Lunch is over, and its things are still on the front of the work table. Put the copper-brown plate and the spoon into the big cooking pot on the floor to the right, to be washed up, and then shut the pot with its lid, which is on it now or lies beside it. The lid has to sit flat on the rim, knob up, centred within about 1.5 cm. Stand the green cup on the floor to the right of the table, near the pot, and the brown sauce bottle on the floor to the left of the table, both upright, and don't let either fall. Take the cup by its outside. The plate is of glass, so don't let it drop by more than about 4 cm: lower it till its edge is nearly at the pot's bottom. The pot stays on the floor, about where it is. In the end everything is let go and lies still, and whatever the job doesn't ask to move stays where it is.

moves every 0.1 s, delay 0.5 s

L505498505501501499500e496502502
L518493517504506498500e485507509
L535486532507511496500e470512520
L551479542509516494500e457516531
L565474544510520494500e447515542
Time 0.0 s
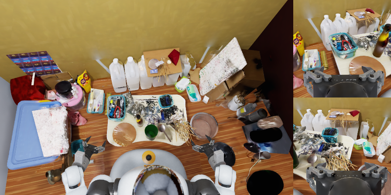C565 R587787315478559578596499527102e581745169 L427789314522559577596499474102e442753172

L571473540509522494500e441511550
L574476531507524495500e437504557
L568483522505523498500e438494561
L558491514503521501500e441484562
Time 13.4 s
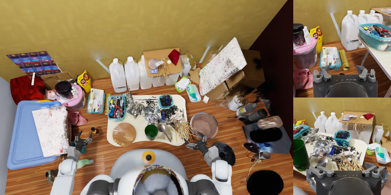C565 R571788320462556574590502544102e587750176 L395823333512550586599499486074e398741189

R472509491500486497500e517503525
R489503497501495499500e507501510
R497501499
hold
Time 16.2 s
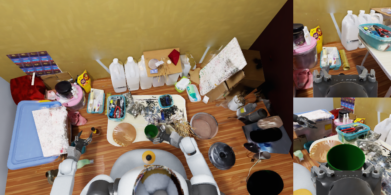C565 R509803326426555539547501588089e600770214 L395823333512550586599499487074e398741189

R501499500
hold
hold
R508495504500502500490
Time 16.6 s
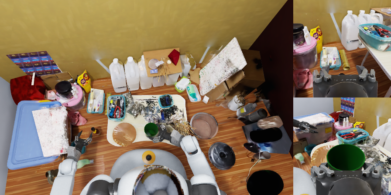C565 R509796327426555540547500588089e601770216 L395823333512550586599499487074e398741189

R515492508500505500490
R523489513500509499490
R528486516500511500490
R528484517501511500490
R530486517500512500490
R529485516500512501490
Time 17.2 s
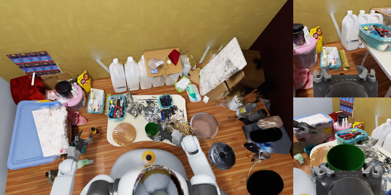C565 R511794328427555541549500587089e601770215 L395823333512550586599499487074e398741189

R529485517501511500490
R532489514500512499490e572452511
R534495509499512496490e550461505
R528496506499511498490
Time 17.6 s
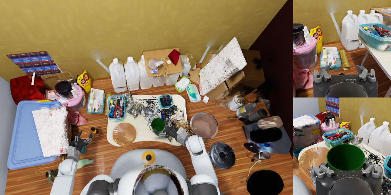C565 R521790333433555550560500580089e600770213 L395823333512550586599499487074e398741189

R529496505500512499490
R534496505500514500490e505488486
R535499502499515500490e503488484
R536501502500515499490
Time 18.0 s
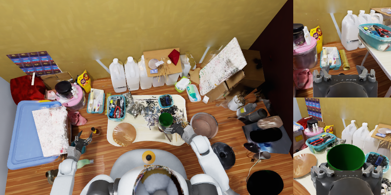C565 R535783342444554563575500566089e615759214 L395823333512550586599499487074e398741189

R535501501500515500490
R536501501500516500490e494496484
R536501501500516500490e498494488
R535501500499515500490
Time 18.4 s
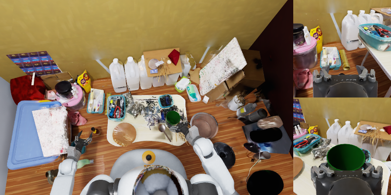C565 R548781344458554572586500550089e619754210 L395823333512550586599499487074e398741189

R535501501500515500490
R536500502501515500490e495501494
R536500501500516500490e499499498
R536501501499515499490
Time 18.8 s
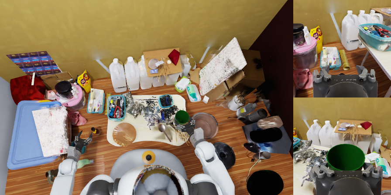C565 R563781346476554580596500529089e616753203 L395823333512550586599499487074e398741189

R534500502500515500490
R536499503501516501490e495508505
R536500503501516501490e501505509
R536500503500515499490
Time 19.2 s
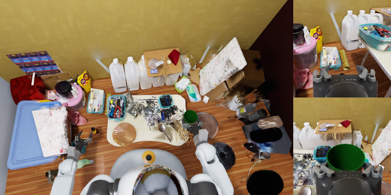C565 R577782346494555584600500507089e613754200 L395823333512550586599499487074e398741189

R534501503500515500490
R534500503500515500490e499509515
R535503503500515500490e508502515
R535504503500512499490
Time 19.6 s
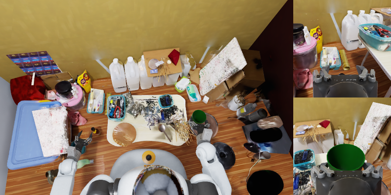C565 R592782347513555583599500484089e609757201 L395823333512550586599499487074e398741189

R532506502500511500490
R534509501501510500490e512494506
R534512501501507500490e521485503
R534515498499505499490
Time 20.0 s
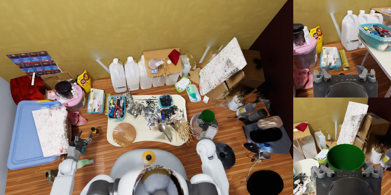C565 R607782348532555577592500462089e608761205 L395823333512550586599499487074e398741189

R533518497499505500490
R534519497499505500490e517484499
R534519496499504499490e520481499
R534519496499503498490
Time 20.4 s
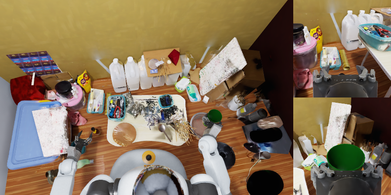C565 R620785349542554573586501449089e611761209 L395823333512550586599499487074e398741189

R534521496499503499490
R535519496499504499490
R535518496499504499490
R535518497499503500490
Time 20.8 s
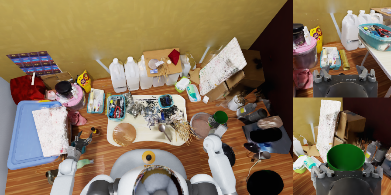C565 R633791349547555570583501444089e616756208 L395823333512550586599499487074e398741189

R535517497500504500490
R535517497500504499490
R534518498500504499490
R534518497500504499490
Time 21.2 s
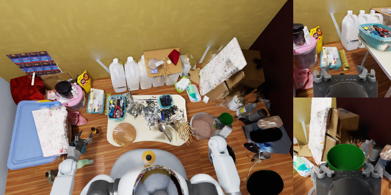C565 R645799348550555567580500440089e619753208 L395823333512550586599499487074e398741189

R533519497499503500490
R533519497499503500490
R533518498500504499490
R532520498500503499490
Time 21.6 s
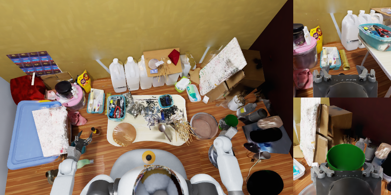C565 R658806348553555565578500437089e620753209 L395823333512550586599499487074e398741189

R532521498499503500490
R531520497499503500490
R525521499500503500490
R521525498e494511513
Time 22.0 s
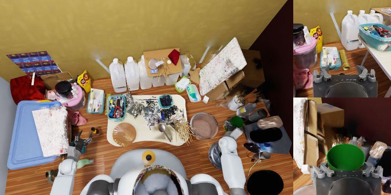C565 R671814347556555563575500433089e620753212 L395823333512550586599499487074e398741189

R514532499
R509537498
R506535498499502500490
R504535498
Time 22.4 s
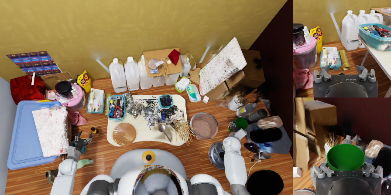C565 R682820347557555561572501431089e621754216 L395823333512550586599499487074e398741189

R501537501
R500539499
R500539499
R501539499
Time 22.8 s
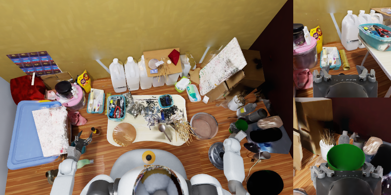C565 R689833346559555560571500430089e618759222 L395823333512550586599499487074e398741189

R501538500
R500535500
R500529500
R500525500
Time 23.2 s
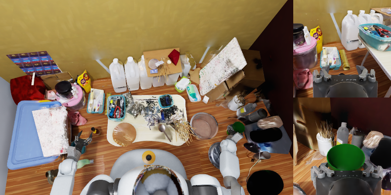C565 R690847346559554559571500429089e614764228 L395823333512550586599499487074e398741189

R500520500
R499516500
R499513500
R499511500
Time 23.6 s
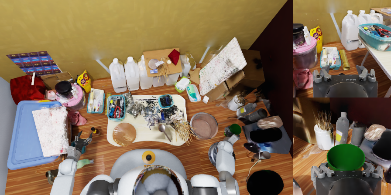C565 R690860346559554559571500429089e611767236 L395823333512550586599499487074e398741189

R499509500
R498507501
R498507501
R498507501
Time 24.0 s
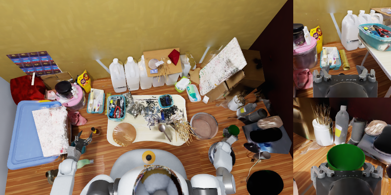C565 R690868346560555559570500429089e608769243 L395823333512550586599499487074e398741189

R499508501
R499505501
R498503501
R498501501
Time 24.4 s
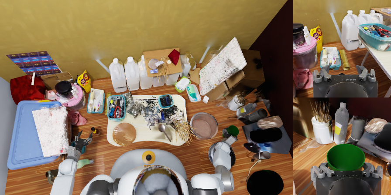C565 R690871346560555559570500429089e607770247 L395823333512550586599499487074e398741189

R498501501
R498501501
R498501501
hold
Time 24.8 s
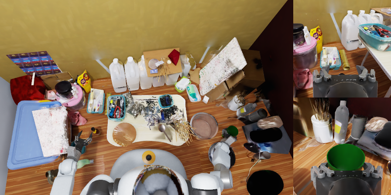C565 R690873346560555559570500429089e606770250 L395823333512550586599499487074e398741189

hold
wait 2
R500500500500500500514
R500500500500500500514
R500500500500500500511
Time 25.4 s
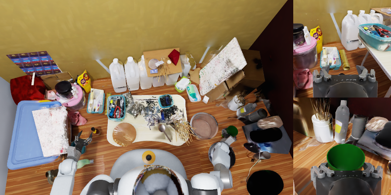C565 R690873346559555559570500429089e606770250 L395823333512550586599499487074e398741189

hold
hold
hold
hold
R495488495
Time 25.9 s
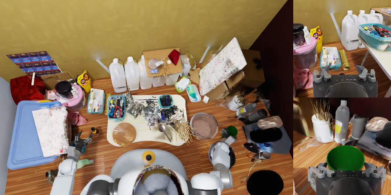C565 R690873346560555559570500429098e606770250 L395823333512550586599499487074e398741189

R491475491
R488458488500498500500
R487448487499498501500
R490441492497496504485
R494439497494494506485
R501437501492493507469
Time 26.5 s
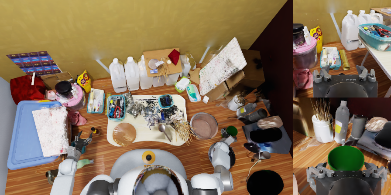C565 R689872346560555558570500428101e606770247 L395823333512550586599499487074e398741189

R502439504490493509477e529466487
R504456504494495506481e521475495
R504472505498497502492
R500494498
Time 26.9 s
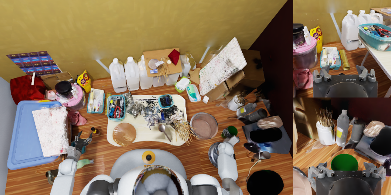C565 R684852340555562557572500431093e615762224 L395823333512550586599499487074e398741189

R501496500
hold
hold
hold
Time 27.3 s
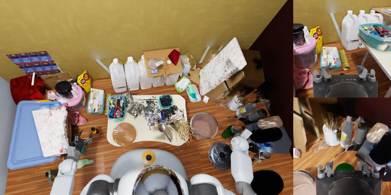C565 R684833341544573553577500437065e625751219 L395823333512550586599499487074e398741189

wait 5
R493496503499500501500
R486492507497500502500
R477486514496499504494
R472483518495498505494e515485514
R471480520495498505492e519480516
R472481518494497503495
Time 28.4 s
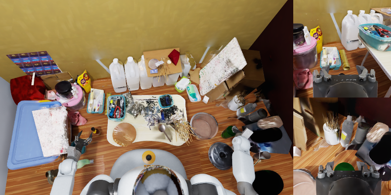C565 R684832340543574552578499437063e626749219 L395823333512550586599499487074e398741189

R469484517495497504493
R468483518495498505495e510490521
R469483519495498505494e517479525
R472481519494497503500
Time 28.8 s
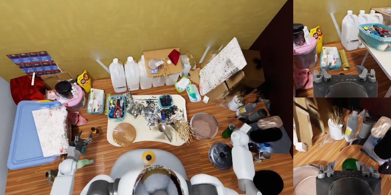C565 R675827344537581546578500437057e629748223 L395823333512550586599499487074e398741189

R472482517494498504494
R471482518495498505495e513475530
R473482518494498504493e512474531
R474482517494498503495
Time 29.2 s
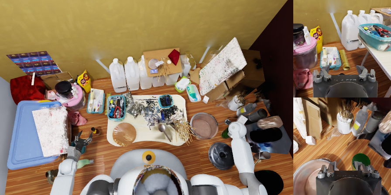C565 R662821349530587539579500439050e633743231 L395823333512550586599499487074e398741189

R472483516495496503494
R471485514496495503500e506478525
R472487509497493501500
R471488507497492501500
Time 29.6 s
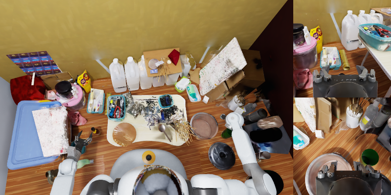C565 R650814355523592531580500441044e638734242 L395823333512550586599499487074e398741189

R467493501498489501500
R468494499499487500500
R465497495499486500500
R465497495500485499500
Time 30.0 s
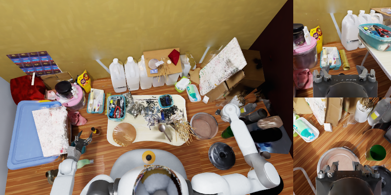C565 R638809359516596525584500445038e641726252 L395823333512550586599499487074e398741189

R465497495500484499500
R465497494499485500500
R467496494500485499500
R467496495500485499500
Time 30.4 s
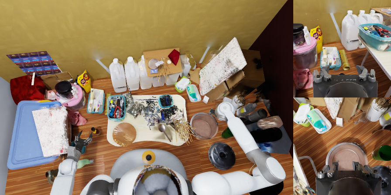C565 R624806359511596524591500459037e642718256 L395823333512550586599499487074e398741189

R465497494500485500500
R465496496500485499500
R464497494500485499500
R464497494500485500500
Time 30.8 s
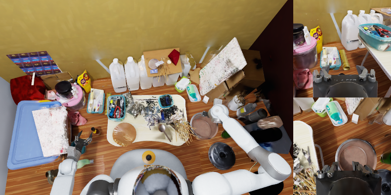C565 R611806356506597525597500477037e644709259 L395823333512550586599499487074e398741189

R466499490500486500500
R468499489500487499500
R466501486499487500500
R467502485500488500500
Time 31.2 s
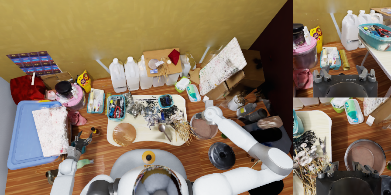C565 R596805353501597526600499500037e643701263 L395823333512550586599499487074e398741189

R469503483500489500500
R468504481500489500500
R467505479499489500500e494490515
R467505479499489500500e492487518
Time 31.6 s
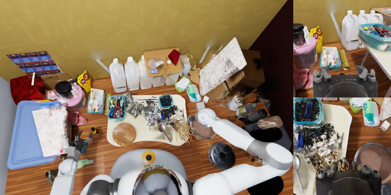C565 R583804349496597525598499519037e642697268 L395823333512550586599499487074e398741189

R470504481500489500500
R470505482500490500500
R470509482500492500500
R470512483500493500500e485493528
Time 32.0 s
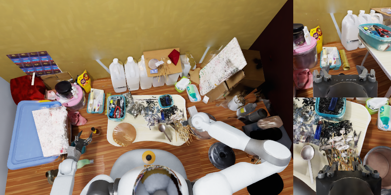C565 R570806342492597524594499534037e640696272 L395823333512550586599499487074e398741189

R482509488499496500500e487488523
R488508492499497499500
R486510495
R484512493500498500500
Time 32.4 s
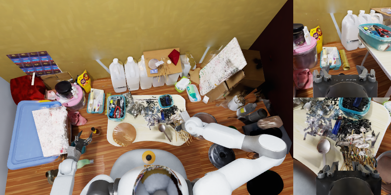C565 R560807335489597523589499546037e638694277 L395823333512550586599499487074e398741189

R490509494e488494517
R492507496e488491516
R494506498
R494506498
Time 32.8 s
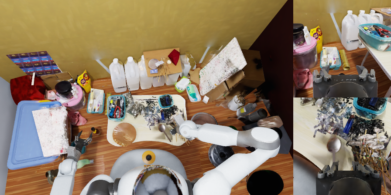C565 R550811331487597522586499551037e632691287 L395823333512550586599499487074e398741189

R496507498
R496506499
R496505499e491495511
R495504499e490494511
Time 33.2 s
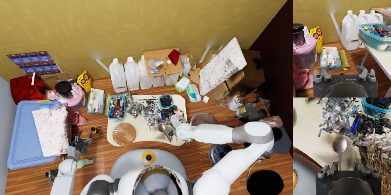C565 R546814328487597522585500553037e628691293 L395823333512550586599499487074e398741189

R497504500
R499503500
R500502500
hold
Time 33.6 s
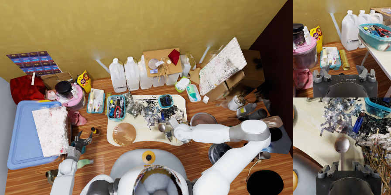C565 R544816328487597522585500553037e626692295 L395823333512550586599499487074e398741189

hold
hold
R500510501
R499518502
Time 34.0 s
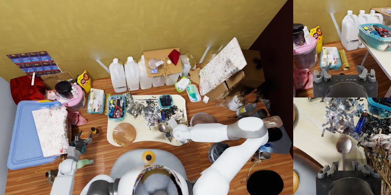C565 R542817327487597522585500553037e623691298 L395823333512550586599499487074e398741189

R498525502499499500490
R497528503499499500490
R499522503500500499491
R499515501
R499509501
R500507501
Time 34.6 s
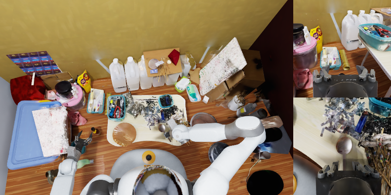C565 R542821328487597522585499553037e622693300 L395823333512550586599499487074e398741189

R499504501
R500504500
R501504499499500500474e502506498
R501504499499500500474e502505498
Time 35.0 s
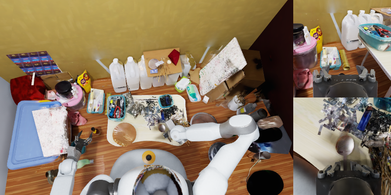C565 R541829329487597522585499553026e618698303 L395823333512550586599499487074e398741189

R501504497499500500485
R500503496499500500492
R500503496499500500492
R500503496499500500492
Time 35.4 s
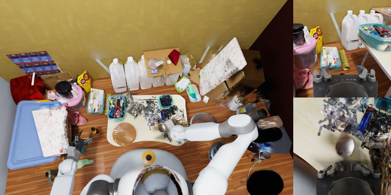C565 R540830330487596523584499553021e618698304 L395823333512550586599499487074e398741189

R501491496
R501479496
R500474501
R498476503
R498485503
R498493503
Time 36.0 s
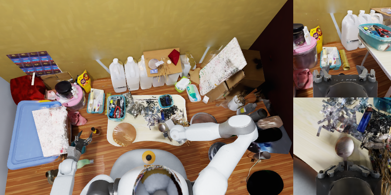C565 R541830330487597522585499553009e618699303 L395823333512550586599499487074e398741189

R499498502
hold
hold
hold
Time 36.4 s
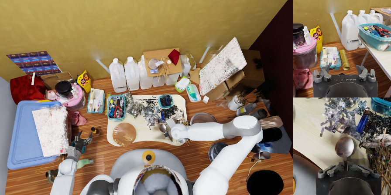C565 R541822329487597521585499553009e621694301 L395823333512550586599499487074e398741189

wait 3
R510490500
R519481500500501500492
R525477503501503500492
R526477503500504500492
R529480505500506500492
R531483507501508500492
R533489508500510500492e512487476
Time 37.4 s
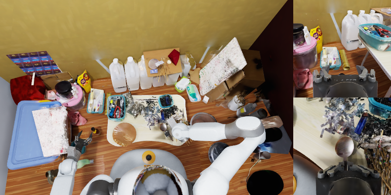C565 R542820329487597521584500554009e622693299 L395823333512550586599499487074e398741189

R534494510500512500492e509488481
R537497514501514500492
R537500513500515500492
R536501513500515499492
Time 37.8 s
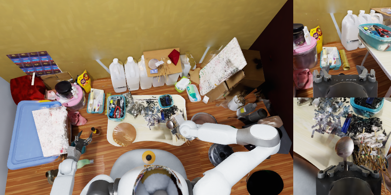C565 R552811331488597522587499549009e631687288 L395823333512550586599499487074e398741189

R536501514500515499492
R536501513500515500492
R537501514501515500492
R536501513500515500492
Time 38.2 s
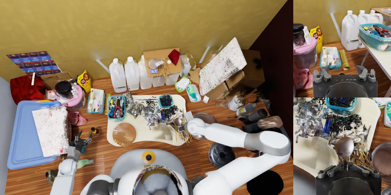C565 R567807335492597524595500531009e636684278 L395823333512550586599499487074e398741189

R536501513500515500492e502498494
R537500514501515499492
R537500513500515499492
R536502512500514499492
